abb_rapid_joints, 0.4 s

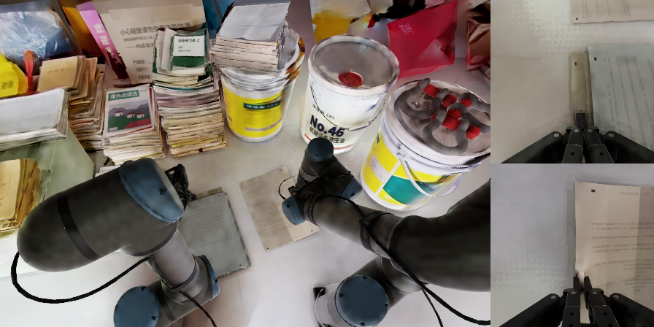R joints -60 -89 -138 -41 89 192, 383 -220 50, 0 0 -100, -30 95 0, 8. L joints -63 -98 -142 -35 62 103, 416 201 18, 14 -48 -86, -96 -27 0, 0. Camera -86 9 1005, 55 -2 -84, -4 -100 -1
T_ROB_R: MoveAbsJ [-60.4,-89.1,-138.2,-41.3,88.9,192.3], vmax, fine, tool0;
T_ROB_R: g_MoveTo 8.4;
T_ROB_L: MoveAbsJ [-62.7,-98.0,-141.8,-35.4,61.8,102.6], vmax, fine, tool0;
T_ROB_L: g_MoveTo 0.0;

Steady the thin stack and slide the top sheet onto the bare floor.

T_ROB_R: MoveAbsJ [-67.5,-90.9,-139.9,-37.9,89.1,185.2], vmax, fine, tool0;
T_ROB_R: g_MoveTo 0.3;
